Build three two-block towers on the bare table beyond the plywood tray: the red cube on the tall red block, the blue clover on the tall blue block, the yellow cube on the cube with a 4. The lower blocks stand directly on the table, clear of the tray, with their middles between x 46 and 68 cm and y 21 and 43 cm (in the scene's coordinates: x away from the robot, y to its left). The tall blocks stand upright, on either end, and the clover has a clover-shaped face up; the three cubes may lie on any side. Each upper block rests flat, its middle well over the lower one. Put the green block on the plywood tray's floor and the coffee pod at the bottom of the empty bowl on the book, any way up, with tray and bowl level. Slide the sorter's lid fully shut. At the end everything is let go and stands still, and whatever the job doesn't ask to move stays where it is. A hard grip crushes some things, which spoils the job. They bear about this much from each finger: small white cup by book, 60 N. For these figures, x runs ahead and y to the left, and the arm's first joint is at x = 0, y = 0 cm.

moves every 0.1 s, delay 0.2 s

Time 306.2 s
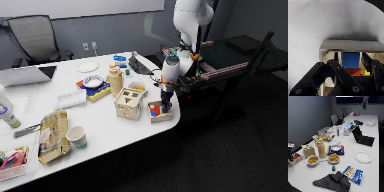C543 R531672402500600501521501402050e558512457

hold
hold
R501499500500500499460
R501499500500500499460
R501499500500500499460
R501499499500500499463
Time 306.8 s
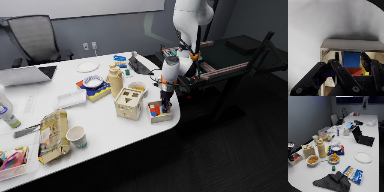C543 R531672402500600501521501402043e558512457

R502499499500499500471
R501499499500499500471
R501499499500499500471
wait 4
R499492500
R497484499499500500490
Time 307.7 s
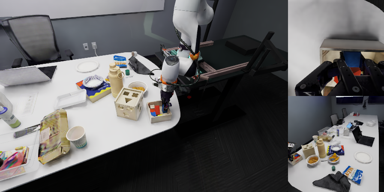C543 R531671402501600501521501402030e558511458

R497472499498500501490
R498463501496500501490
R499458504495500501490
R501455507495500501490
R496455502497497501490
